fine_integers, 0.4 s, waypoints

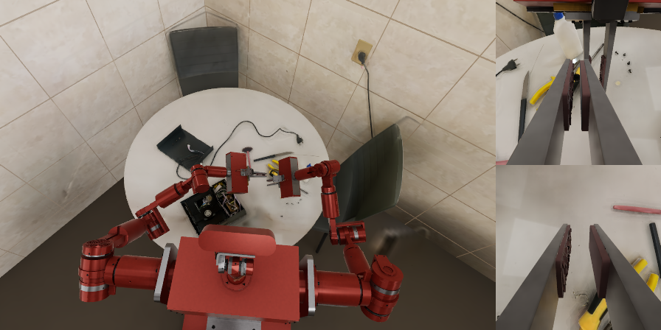R 471 -102 90, 20 54 -82, 94 13 31, 14. L 467 -66 163, 27 -84 -48, -94 -13 -31, 5. Camera -119 -17 1225, 51 2 -86, 7 -100 3
47055,-10246,8973,-17669,-22104,-8460,1409,46676,-6604,16283,16393,-17185,12675,451

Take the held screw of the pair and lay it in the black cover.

47069,-10242,8989,-17680,-22103,-8482,1458,58095,1676,15333,19929,-13677,13924,0
